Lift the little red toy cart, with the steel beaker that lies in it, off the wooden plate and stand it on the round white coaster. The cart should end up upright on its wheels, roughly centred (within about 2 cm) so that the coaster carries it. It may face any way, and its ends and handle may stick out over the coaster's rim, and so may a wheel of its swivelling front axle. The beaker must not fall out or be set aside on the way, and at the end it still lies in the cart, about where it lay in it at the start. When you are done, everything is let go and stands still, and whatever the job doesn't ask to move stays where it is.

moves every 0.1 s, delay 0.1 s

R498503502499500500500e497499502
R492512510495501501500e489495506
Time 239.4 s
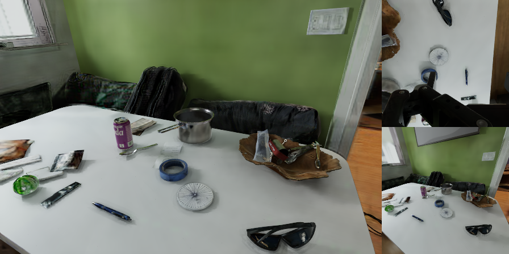C525 R548494333478598503444490418087e670436277

R484525521489503503500e476491514
R476541538483507507500e461487524
R472557559479510509500e447484536
R474572579476515512500e437485549
R481585596476521513500e432488563
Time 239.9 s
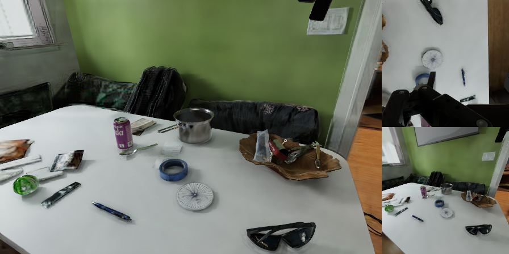C525 R542505342472595489439473426087e662433283

R494596610477527514500e432495574
R499571582485520510500e451499558
R514578586487523509500e456506563
R529585589489528508500e462512566
R550599598490535507500e465519574
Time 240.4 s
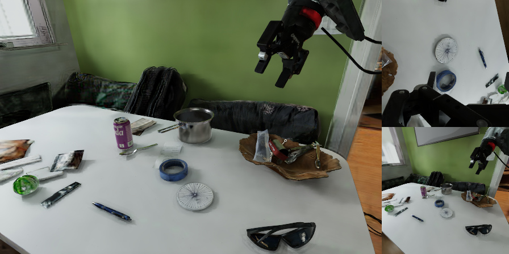C525 R543538375454586477426449457087e641432305

R544578574494526503500e474516557
R558585567495526500500e478521559
R563582557496526499500e485523556
R569581551497527498500e489525555
R568574540497524497500e493524549
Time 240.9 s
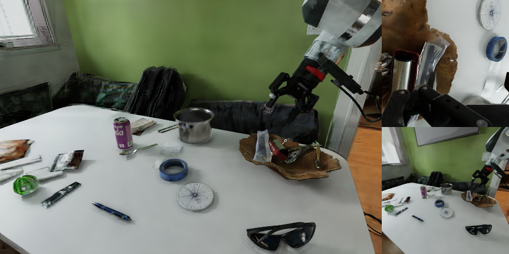C525 R565570402446583489417445492087e632438326

R552554526498517497500e496519536
R527529516499510498500e498512521
R508509511501504499500
R498498510
R496495509
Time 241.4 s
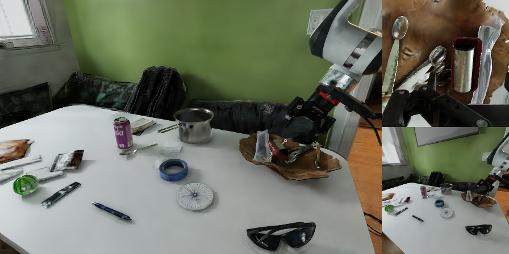C525 R581588409448585495415448509087e631444338

R497496507
R498496506
R498497505
R499498503
R500499501
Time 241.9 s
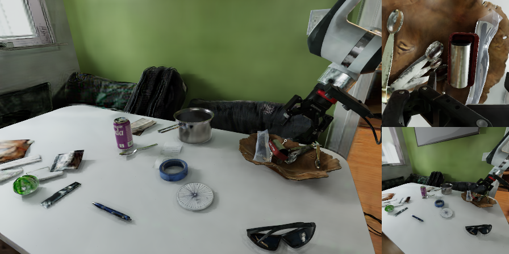C525 R580587411448585496415448509087e630444338

hold
hold
hold
R495509500500500501479
R489518501500500501479
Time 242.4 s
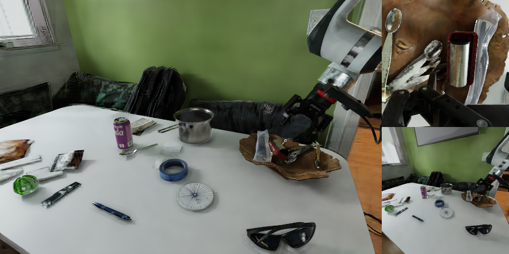C525 R580587411447585497415448509086e630444338

R486526501500500500482
R484532503501499499492
R488526504
R489525505
R490522505
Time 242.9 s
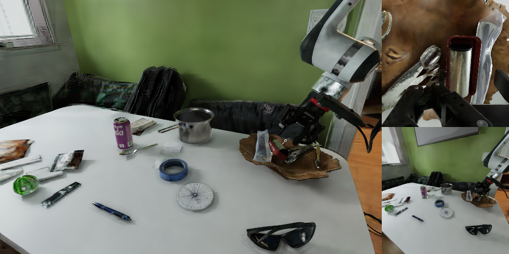C525 R576594410447585497416447510066e628447342

R491518504
R491517503
R492515503
R492515503
R493513503
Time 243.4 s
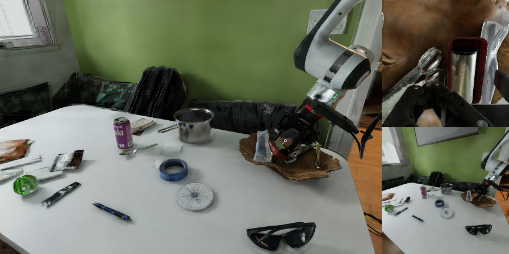C525 R573598411447585498416447510067e625451345

R494513503
R494513502
R494513502
R495511502
R497509502
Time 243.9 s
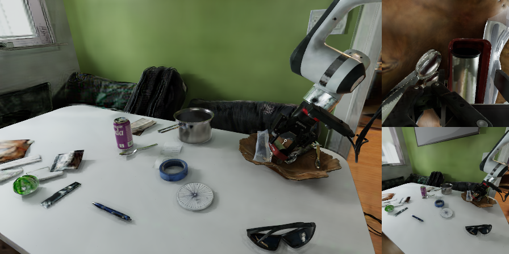C525 R571601411447585497416447510067e624453347

R498506502
R499505502
R499504502
R499504502
R499504502
R499504501
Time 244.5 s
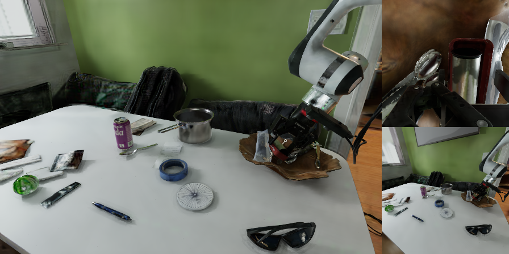C525 R570602411447585498415447509067e623454348

R500503501
hold
hold
hold
hold
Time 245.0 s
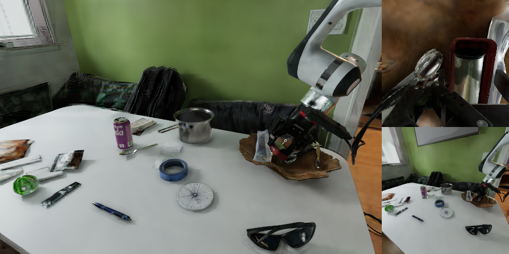C525 R570604411447585498415448508067e623455349

hold
hold
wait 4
R500499499499500501460
R500499499499500501460
R500499499499500501460
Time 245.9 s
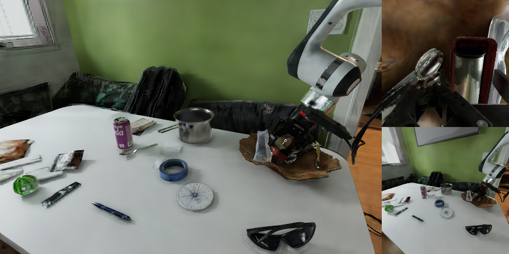C525 R570604411448585498415448508059e623455349

R500499499499500501460
R499499499499500501460
R499499499499500501460
R499499499500500500460
hold
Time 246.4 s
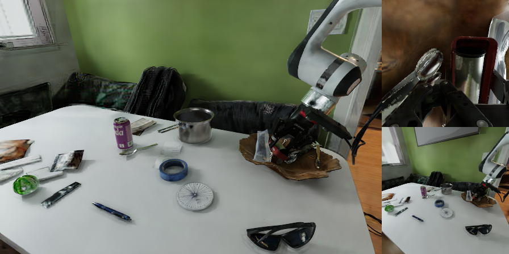C525 R570603411447585497415447509051e623454348

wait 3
R504495499
R509492499
R517485499
R525477498
R527463497500500499490
R526451495499499497490
R511442487499500493490
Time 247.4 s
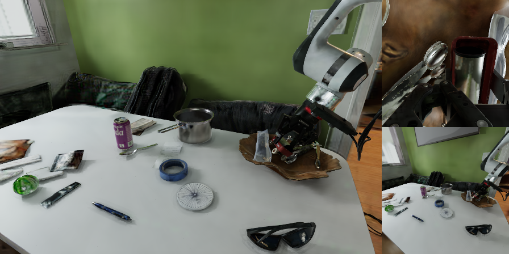C525 R575599413447585498415448508051e625451346

R495438479499500490490
R478452471500500489490
R467469467500501488490
R465485468501501488490
R477496477501501490490
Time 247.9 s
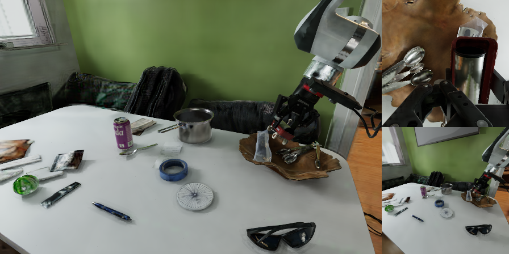C525 R569582407456590497410456507051e627442333

R477500481501501491490
R476500484502502491490
R470499483502502490490
R475499487502502492490
R471499486502502492490
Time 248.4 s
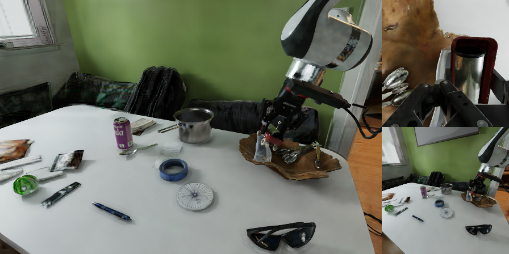C525 R557582398465594496406466507051e623442328

R469500488502502491490
R465500488503501490490
R470500493503501492490
R467502492502501493490
R465503492502502492490
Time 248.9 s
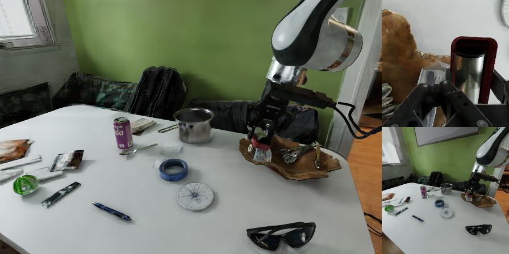C525 R546581390475597497403475506051e618442325

R461503490502501491490
R467503492501501492490
R465503491501501492490
R464504491501501491490
R460503489501501490490
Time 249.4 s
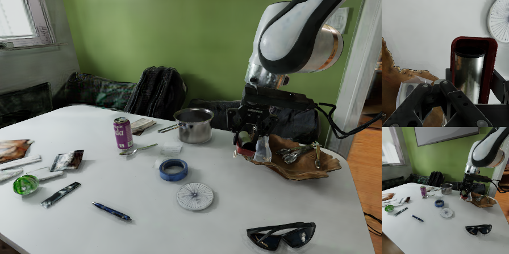C525 R534581383483598498402483506051e612444323

R467503493501501492490
R465504492502501491490
R464504492502501490490
R459504490502501489490
R465503493502501492490
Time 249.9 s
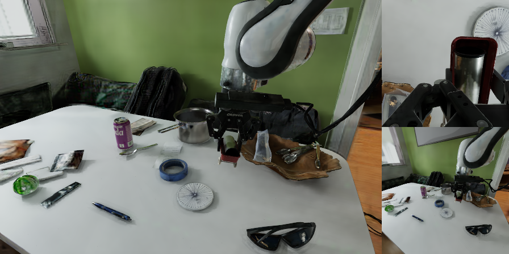C525 R522581376492600498400492506051e605448321

R463504493503501491490
R462505493503501490490
R459505491503500489490
R460514492503500490490
R465521495503500491490
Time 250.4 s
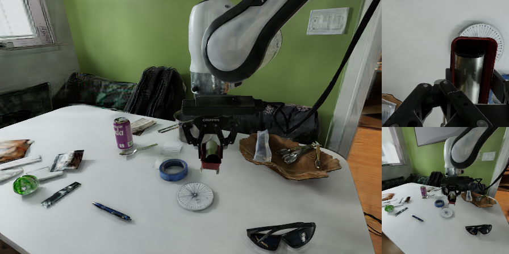C525 R509581369502600498400502505051e596454319

R472525499503501492490
R479524503504501493490
R486521506504501495490
R490517507504501496490
R494514507503501497490
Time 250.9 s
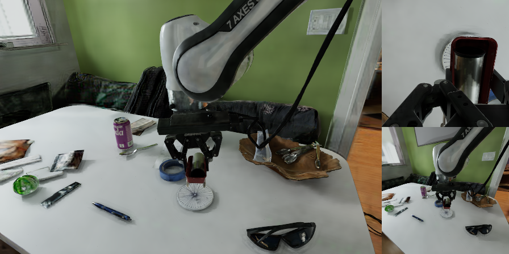C525 R501589365508600498400508505051e588463318

R496512507503500498490
R496511507503500498490
R496511506503500498490
R495511506503500498490
R495510506503500499490
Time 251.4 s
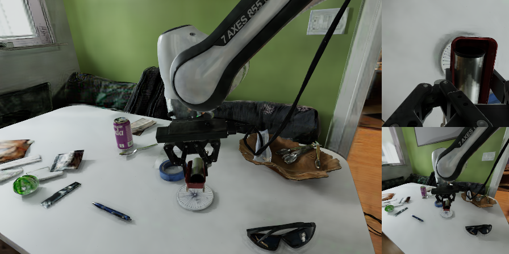C525 R501593366509600498401509505051e586466319

R495507506503500499490
R495505506
R495503506
R495502506
R495502506
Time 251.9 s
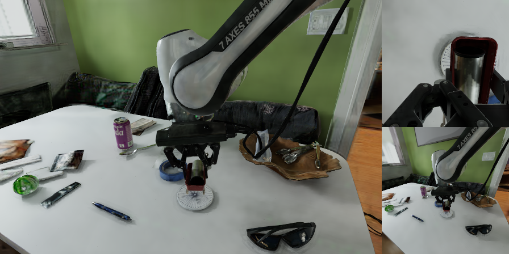C525 R501594366510600499401510505051e585467319

R496503505
R497503503
R498502501
hold
hold
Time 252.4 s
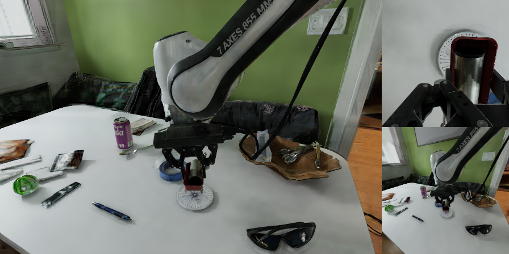C525 R499595367510599501401510506051e584468319

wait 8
R501506499
R501512499
R501513499
R501516499
R500516498
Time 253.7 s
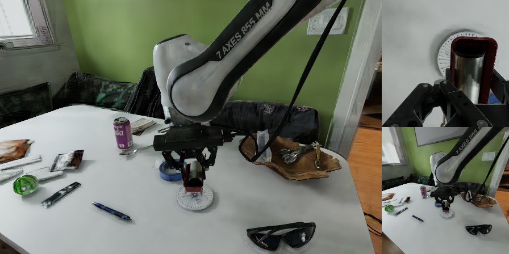C525 R499597367511599501401511506051e584469319

R499514498
R499513498
R498513498
R498512498
R498512498
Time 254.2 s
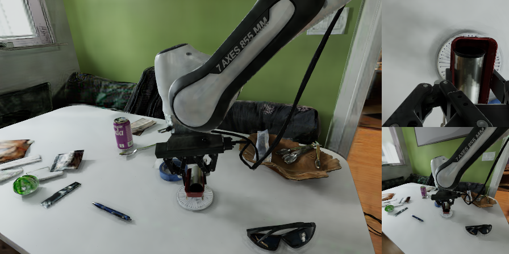C525 R500601367511599502401511505051e582471319

R497511498
R497509498
R497506498
R496504498
R496503498
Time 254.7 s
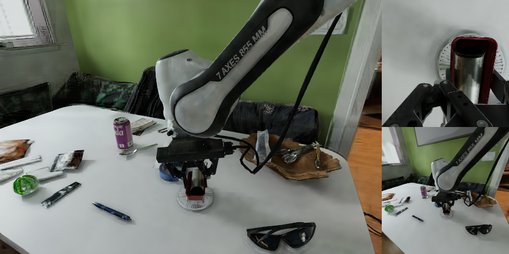C525 R500603367511599502401511505051e582473319

R496503498
R496503498
R496503498
R497503498
R497502498
R499501499
hold
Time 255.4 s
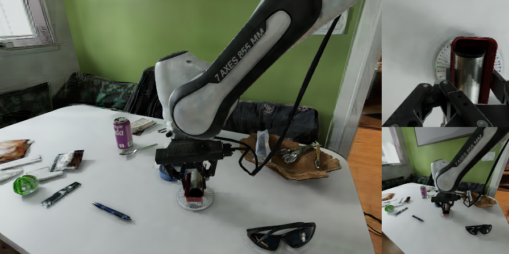C525 R499604367511599502401510506051e581473319

hold
R500499500500500499525
R500500500500500499525
R501500500500500499525
R502500500500500499518
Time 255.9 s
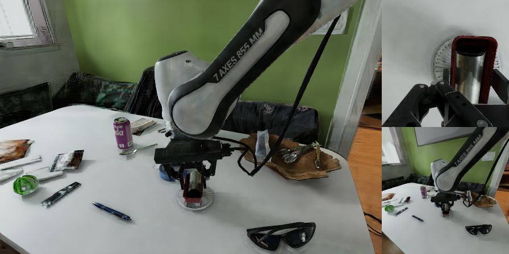C525 R499604367510599501401510506061e581473319

R503501499500500499509
R503501499
R503501499
R502500500
hold
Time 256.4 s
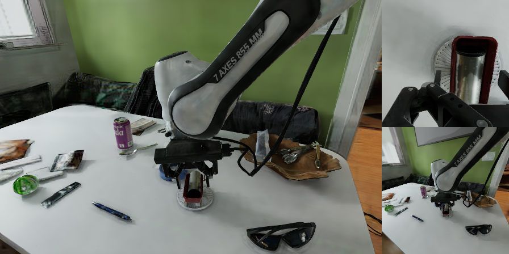C525 R499604367510599501401510506075e581473319

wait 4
R500491500
R499483500
R499471500
R500461500
R501450500
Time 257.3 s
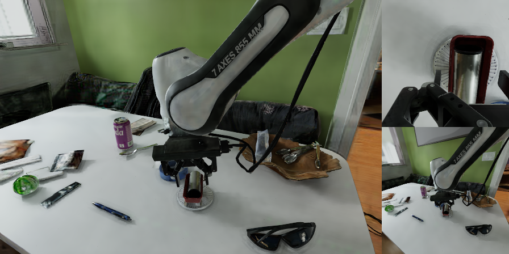C525 R498601367511599501401511506075e582472319

R502444499
R503443499
R503446498
R505462498
R505478498
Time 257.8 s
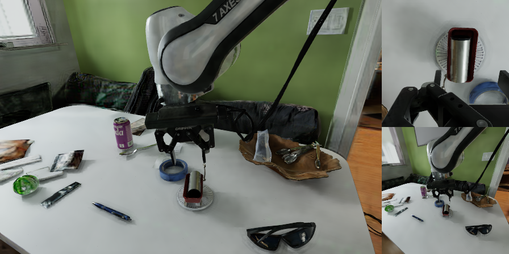C525 R497583367510599500401510506075e586465318

R506492499
R506499499
R506500500
R506500500
R505500499
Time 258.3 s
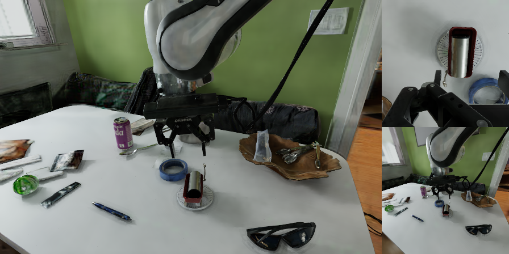C525 R497579367510599500401510506075e588463317

R504499499
R502498499
R501497500
R500497500
R500498500
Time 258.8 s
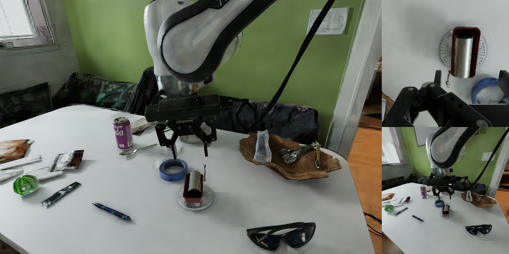C525 R498579367512599501401512506075e588463316

hold
hold
hold
hold
hold
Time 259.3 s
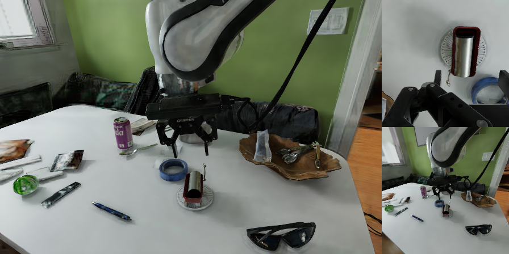C525 R498579367511599502401511506075e588462316

hold
hold
hold
hold
hold
